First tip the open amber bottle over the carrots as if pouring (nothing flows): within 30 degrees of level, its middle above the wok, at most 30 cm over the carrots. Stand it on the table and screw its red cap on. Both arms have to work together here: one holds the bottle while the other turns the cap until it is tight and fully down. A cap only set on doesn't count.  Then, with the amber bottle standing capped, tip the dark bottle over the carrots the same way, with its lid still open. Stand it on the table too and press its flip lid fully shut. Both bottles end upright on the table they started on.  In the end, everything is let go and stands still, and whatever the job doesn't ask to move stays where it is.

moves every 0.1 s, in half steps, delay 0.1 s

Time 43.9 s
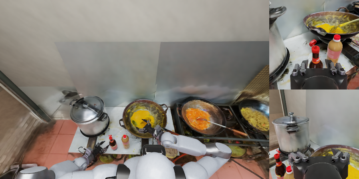C547 R501739375432534565569500572089e640722304 L432778346542558570585501447054e385651258

Le497508491
Le499506490
hold
hold
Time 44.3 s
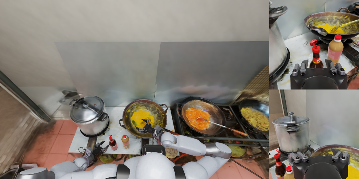C547 R501739375432534565569500572089e640722304 L432778346542558570585501448054e385653257

hold
hold
L511514517
L522528535
L527532543
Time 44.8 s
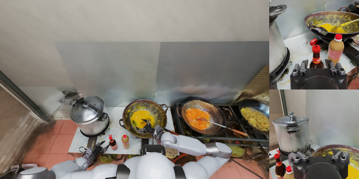C547 R501739375432534565569500572089e640722304 L434781349542558570585501448054e383657259

L523530542
L519526534
L515520530
L513518526
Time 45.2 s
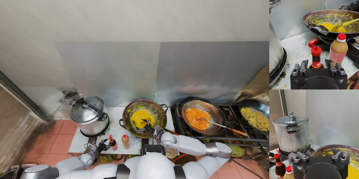C547 R501739375432534565569500572089e640722304 L438787356542558570585501448054e379666263

L512516524
L507508516501500499460
L501500507501500499460
L497498503500500500460
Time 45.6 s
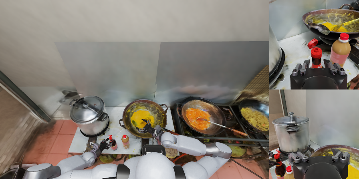C547 R501739375432534565569500572089e640722304 L440789358542558570585501447027e378670264

L499498501500500500473
L500498503500498500473
L500498503500498500473
L501466501
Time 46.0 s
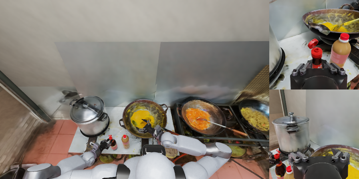C547 R501739375432534565569500572089e640722304 L440789359542558570585501448027e378668263

L501434501
L510394510504504499490
L518376513506506500490
L521372513506506500490e549408453
